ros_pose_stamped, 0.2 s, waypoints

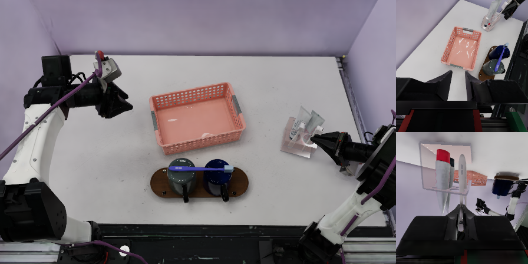R 308 -354 118, 47 73 -50, -87 47 -12, 8. L 351 204 265, 43 -80 -41, -88 -48 0, 34. Camera -167 0 952, 52 1 -86, 0 -100 -1
right_pose: {position: {x: 0.3078, y: -0.3541, z: 0.1180}, orientation: {x: -0.469, y: 0.729, z: 0.208, w: 0.453}}
right_gripper: {position: 0.0081}
left_pose: {position: {x: 0.3513, y: 0.2036, z: 0.2646}, orientation: {x: 0.722, y: -0.432, z: 0.466, w: 0.276}}
left_gripper: {position: 0.0336}

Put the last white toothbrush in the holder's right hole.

right_gripper: {position: 0.0345}
left_pose: {position: {x: 0.3511, y: 0.2033, z: 0.2646}, orientation: {x: 0.722, y: -0.432, z: 0.465, w: 0.276}}
